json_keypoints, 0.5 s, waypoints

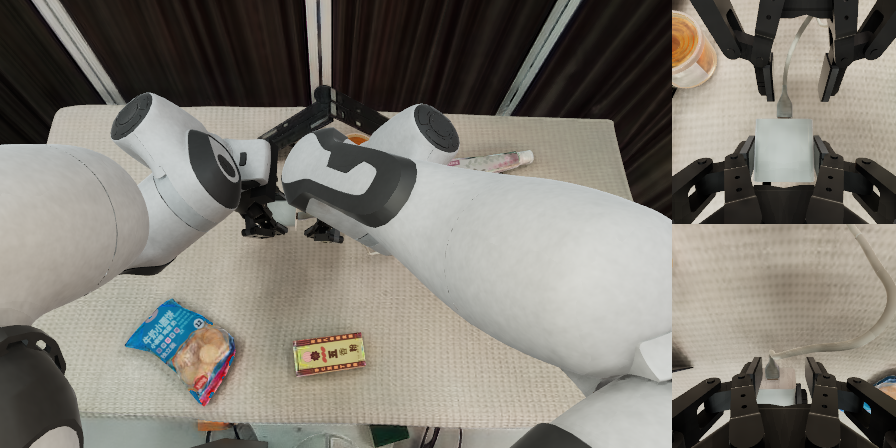R 479 47 106, -3 47 -88, -100 -5 0, 40. L 488 109 96, 2 -44 -90, -100 -6 1, 47. Camera 177 -4 869, 36 2 -93, 6 -100 1
{"right": {"points": [482.4, -9.1, 212.3, 509.0, 48.9, 106.3, 449.3, 45.7, 106.5]}, "left": {"points": [485.9, 161.9, 203.8, 454.5, 106.7, 96.7, 521.0, 110.5, 96.0]}}

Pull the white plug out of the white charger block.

{"right": {"points": [492.4, -2.0, 204.1, 519.7, 56.5, 98.7, 459.8, 53.2, 98.4]}, "left": {"points": [484.8, 162.3, 203.2, 473.4, 108.3, 95.7, 499.8, 109.8, 95.5]}}
